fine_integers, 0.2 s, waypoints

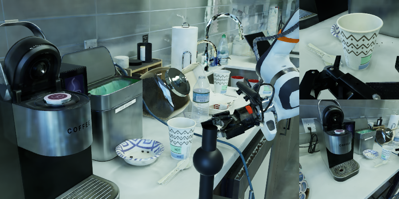R 564 7 79, 72 61 -31, 64 -77 -3, 88. Camera 165 862 486, 55 -77 -31, -81 -58 0
56373,690,7922,-21271,-7364,-15176,8806

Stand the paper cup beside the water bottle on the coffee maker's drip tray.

60610,4667,6053,-20791,-8068,-14879,8807
